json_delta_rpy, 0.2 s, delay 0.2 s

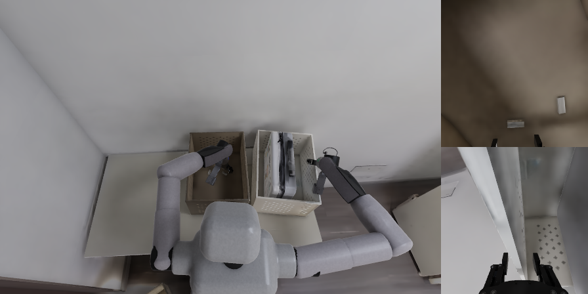R 501 -420 220, 55 -11 -83, 20 98 0, 39. L 527 39 57, 13 -6 -99, 45 89 0, 58. Camera -115 29 1286, 54 3 -84, 4 -100 -1

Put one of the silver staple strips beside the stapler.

{"right": {"grip": 0.57}, "left": {"position": {"x": 0.0, "y": 0.8, "z": -3.2}, "rotation": {"roll": 0.1, "pitch": 0.0, "yaw": -0.1}}}
